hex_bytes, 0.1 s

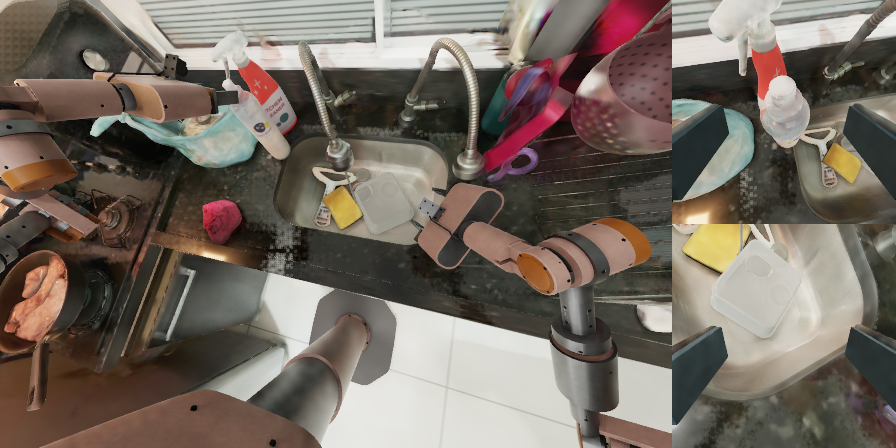R 99 539 171, -23 81 53, 57 -33 75, 78. L -311 329 368, 27 71 65, 92 0 -39, 78. Camera 752, -20 95 25, 98 20 0

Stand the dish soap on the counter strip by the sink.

76781D79F7DB8527D0000800800800800800800000
